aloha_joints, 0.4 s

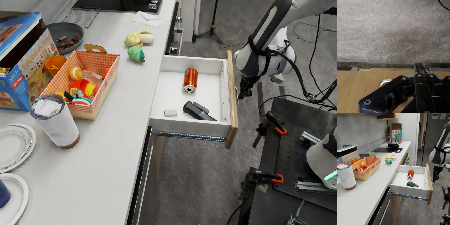R joints -33 19 3 -155 29 176 -76, 330 -216 83, 7 2 -100, -31 95 0, 0. Camera 341 538 809, 26 -58 -77, -91 -40 0
[-0.568, 0.325, 0.056, -2.700, 0.503, 3.069, -1.324, 0.00]

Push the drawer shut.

[-0.526, 0.399, 0.076, -2.609, 0.523, 3.077, -1.278, 0.00]
